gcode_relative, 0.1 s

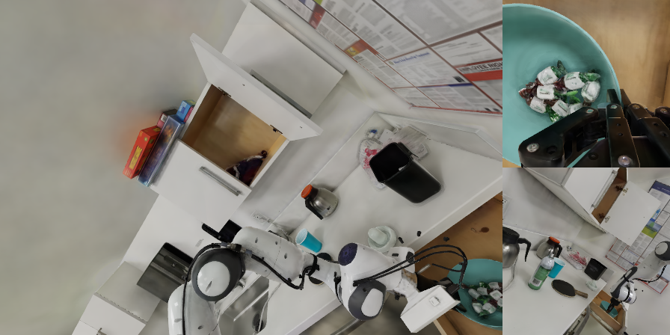R 441 -297 -99, 6 -17 -98, -44 88 -18, 4. Camera 106 -659 637, 66 74 -9, 38 -43 -82

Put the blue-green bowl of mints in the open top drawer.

G91 G1 X-0.3 Y0.1 Z-2.6 A0.0 B0.0 C0.0 S0.0
